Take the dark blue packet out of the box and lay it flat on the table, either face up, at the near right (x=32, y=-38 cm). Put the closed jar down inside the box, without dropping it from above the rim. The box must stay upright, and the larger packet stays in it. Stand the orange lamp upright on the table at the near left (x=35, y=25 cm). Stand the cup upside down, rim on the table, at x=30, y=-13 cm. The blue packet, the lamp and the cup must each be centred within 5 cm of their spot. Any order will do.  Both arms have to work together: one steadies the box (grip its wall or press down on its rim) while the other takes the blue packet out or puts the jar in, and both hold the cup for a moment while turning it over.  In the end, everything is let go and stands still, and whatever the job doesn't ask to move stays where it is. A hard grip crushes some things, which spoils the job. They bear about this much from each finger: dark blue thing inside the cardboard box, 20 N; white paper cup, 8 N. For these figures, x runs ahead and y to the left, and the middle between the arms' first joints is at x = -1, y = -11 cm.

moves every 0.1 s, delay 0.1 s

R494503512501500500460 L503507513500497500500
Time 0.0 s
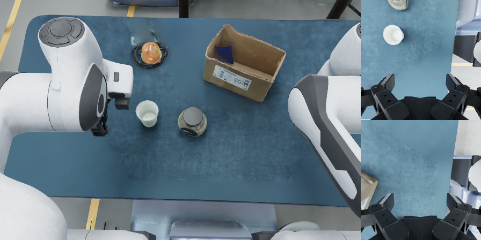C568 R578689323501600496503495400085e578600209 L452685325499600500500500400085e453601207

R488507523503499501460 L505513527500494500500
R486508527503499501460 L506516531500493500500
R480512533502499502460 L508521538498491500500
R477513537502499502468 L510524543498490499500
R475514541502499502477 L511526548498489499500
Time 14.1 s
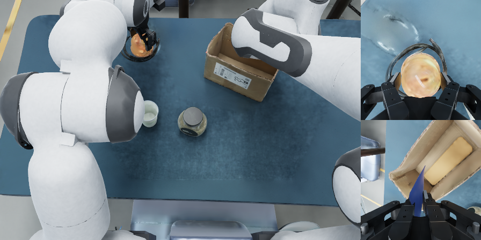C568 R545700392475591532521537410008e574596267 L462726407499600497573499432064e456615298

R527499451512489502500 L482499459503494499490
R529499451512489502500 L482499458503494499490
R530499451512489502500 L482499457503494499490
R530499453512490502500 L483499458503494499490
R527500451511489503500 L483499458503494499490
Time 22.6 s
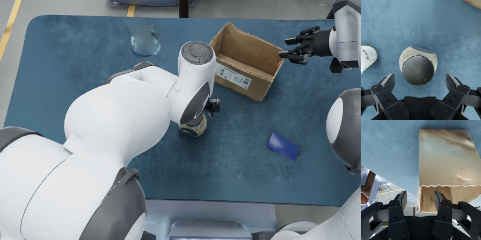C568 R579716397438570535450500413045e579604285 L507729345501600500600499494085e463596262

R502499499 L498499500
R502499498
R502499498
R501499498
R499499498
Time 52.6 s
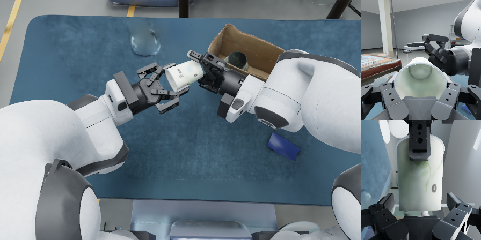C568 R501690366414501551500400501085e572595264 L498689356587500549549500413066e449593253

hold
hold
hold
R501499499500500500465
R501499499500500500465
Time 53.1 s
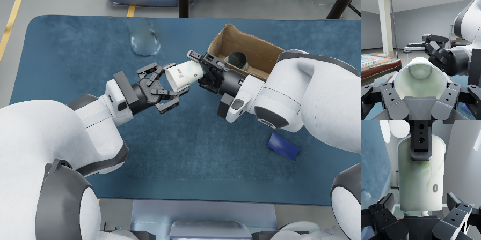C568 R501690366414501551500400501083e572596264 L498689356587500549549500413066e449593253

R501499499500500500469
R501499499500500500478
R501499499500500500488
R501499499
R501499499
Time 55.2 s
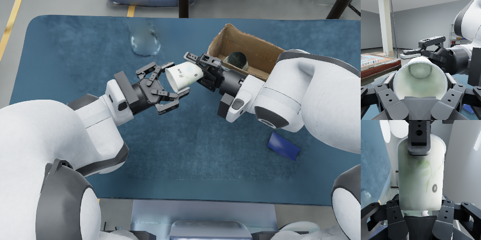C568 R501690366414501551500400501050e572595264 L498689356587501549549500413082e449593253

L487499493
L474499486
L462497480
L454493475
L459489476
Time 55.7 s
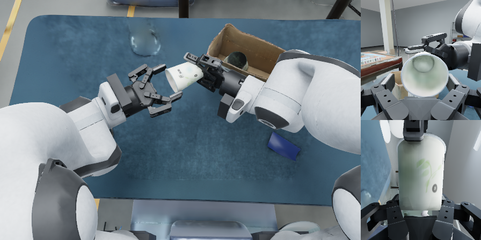C568 R501690366414501551500400501050e572595263 L491691354586503550550500413085e448593251

R502503495503498498500 L460483478501501497500
R503505490507496496500 L462479480501501497500
R504506486509494495500 L464478482501501497500
R505507480512492493500 L468468485502501496500
R507506476515490493500 L474460487502501496500
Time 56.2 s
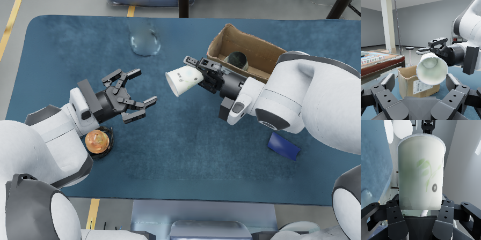C568 R501692364413502549495400496050e572595263 L475687349586504551551501414085e445593243

R507504477515491494500 L481459490502502496500
R509505473517490493500 L486458492501502497500
R510506470519489492500 L489459493501502497500
R511507466521487491500 L493470494501502498500
R512507465521487490500 L496481494
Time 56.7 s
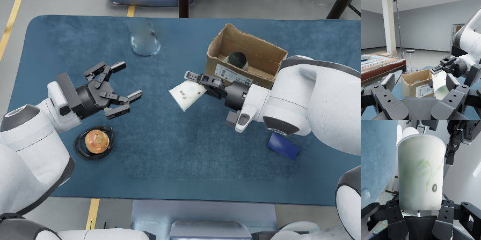C568 R503696355408505539485404477050e573595263 L468675348586502551551500414085e445594232

R512507464522487490500 L499491494
R512507464522487490500 L500497495
R511506464522486491500 L500499496
R511507464522486491500 L500499496
R511509466522486491500 L500499496
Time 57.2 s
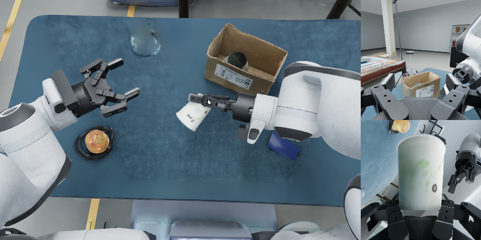C568 R506700343404511526477416450050e575594260 L468672347586501550550501414085e445594229

R511511467522486490500 L500498497
R510514469522487490500 L501498497
R510517472522487490500 L503497498
R510521475521487489500 L503497498
R510525477521487488500 L503498499
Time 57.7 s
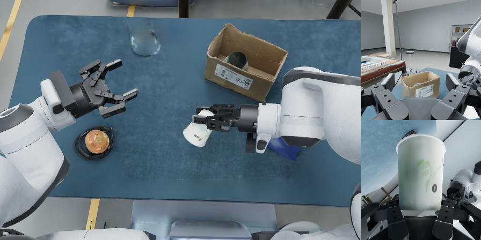C568 R509706333403518514477436427050e577594258 L467672346587501550550500413085e445594228

R509528481521487487500 L502499499
R508531483521487487500
R506533484521486487500
R504536484521486487500
R503539484521485487500
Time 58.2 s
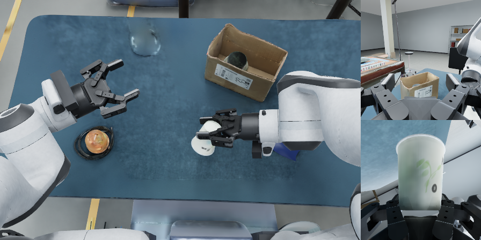C568 R512715327405530508480461410050e576594259 L468671346587500549549500413085e444594228

R503541484520485487500
R502543483520485487500
R502545483520485487500
R501549485517486488500
R500553488514488490500
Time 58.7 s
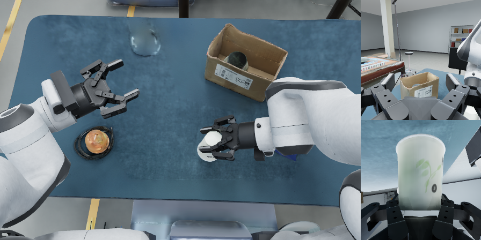C568 R514727322410544503491489401050e574595263 L468671346587500549549500413085e444594228

R499542493509492494500
R497539498505495497500
R496536503502497499500
R496528505
R495521505
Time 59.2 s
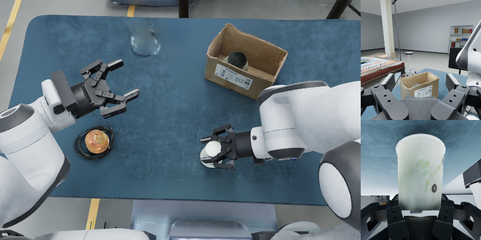C568 R515739318413550501498499400050e570598271 L468671346587500549549500413085e444594228

R494514505
R494508505
R494505504500500501520
R494505503500500501520
R495505502500499501517
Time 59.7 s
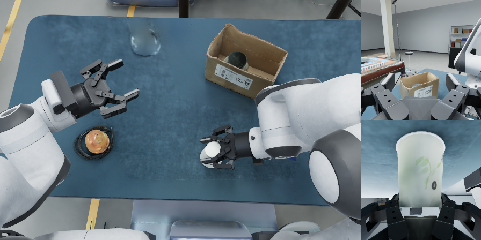C568 R515742319414550501499500400058e568600276 L468671346587500549549500413085e444594228

R497504501500499501508
R502490501
R506475501
R511460500
R515448499
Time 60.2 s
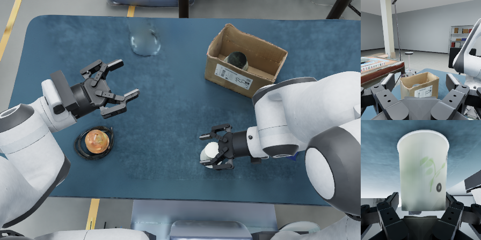C568 R513742320413550500500500400070e568600276 L468671346587500549549500413085e444594228

R516450496
R518452493
R519457490
R518463489
R517467489
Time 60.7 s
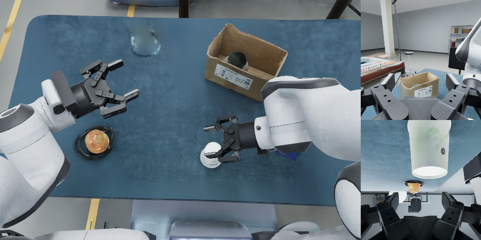C568 R516729322413549500500501400070e574595263 L468671346587500549549500413085e444594228

R514473489
R513477489
R512480489
R512482490
R511482490
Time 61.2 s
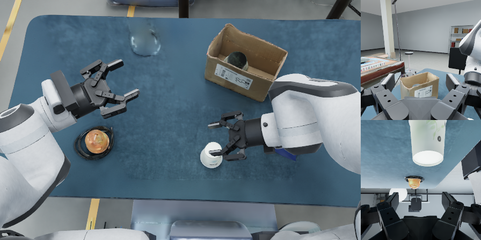C568 R519723322413549501500501400070e577593254 L468671346587500549549500413085e444594228

R511482490
R511482490
R510485490
R508488490
R507490490
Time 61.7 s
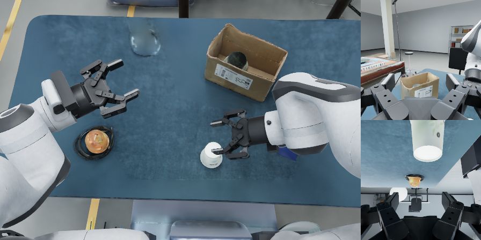C568 R520719322413550501500502400070e579593250 L468671346587500550550500413085e444594228

R507492490
R507492490
R507492490
R506492492
R503492494
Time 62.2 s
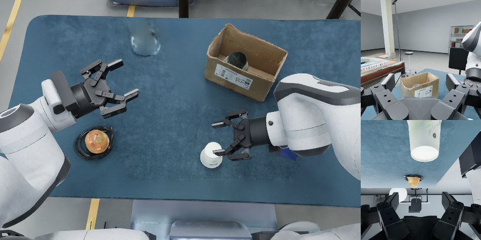C568 R522719321413550500500500400070e579593248 L468671346587500550550500413085e444594228

R501495496
R500497498
hold
R499502501
R500502502
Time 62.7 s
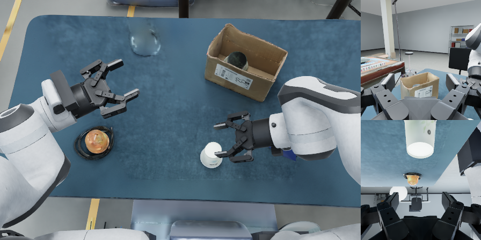C568 R522716319413549500499500400070e581593244 L468671346587500550550500413085e444594228

R500502502
R500502502
R500502502
R500502502
R500502502
R500502502
R499502502
R499502502
R499501502
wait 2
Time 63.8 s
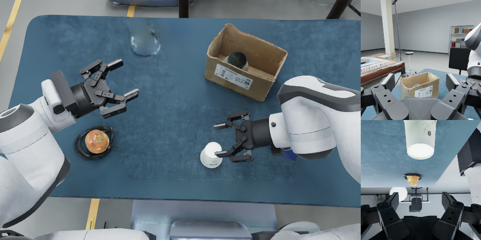C568 R522717320413549500499499400070e580593245 L468671346587500550550500413085e444594228

hold
hold
hold
hold
hold
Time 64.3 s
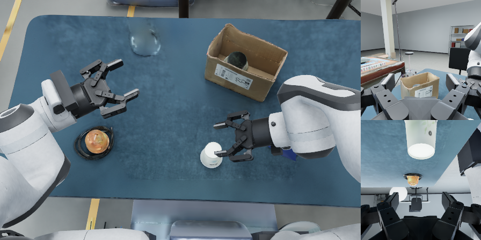C568 R522717320413549500499499400070e580593245 L468671346587500550550500413085e444594228

done
